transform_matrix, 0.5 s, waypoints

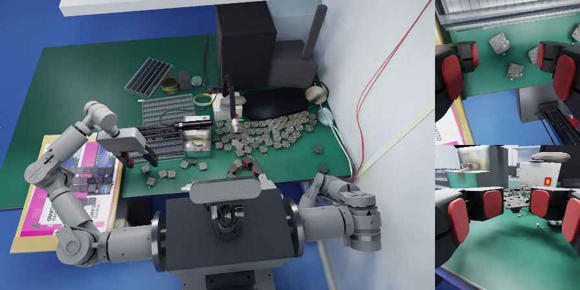R 428 -101 53, 92 38 -13, 38 -92 -1, 10. L 462 367 93, -1 -14 -99, -16 -98 14, 106. Camera -160 24 1284, 50 -3 -87, -10 -99 -2
right matrix: 0.121 0.384 0.915 0.428 0.040 -0.923 0.382 -0.101 0.992 -0.009 -0.127 0.053; gripper: 0.010
left matrix: 0.988 -0.157 -0.007 0.462 -0.157 -0.978 -0.138 0.367 0.015 0.137 -0.990 0.093; gripper: 0.106

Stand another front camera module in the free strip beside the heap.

right matrix: 0.053 0.323 0.945 0.438 -0.056 -0.944 0.326 -0.297 0.997 -0.070 -0.032 0.094; gripper: 0.001
left matrix: 0.988 -0.152 -0.015 0.460 -0.153 -0.978 -0.139 0.368 0.007 0.140 -0.990 0.090
